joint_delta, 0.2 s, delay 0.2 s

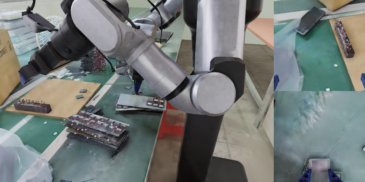R joints -51 -34 71 -108 -44 83 -32, 260 -56 15, 12 7 -99, 43 -90 -2, 22. L joints -4 27 21 -133 36 78 91, 439 316 245, 81 -11 -57, -14 -99 -1, 103. Camera 50 712 461, 23 -84 -49, -97 -26 0

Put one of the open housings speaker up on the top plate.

R498464488397510543547489
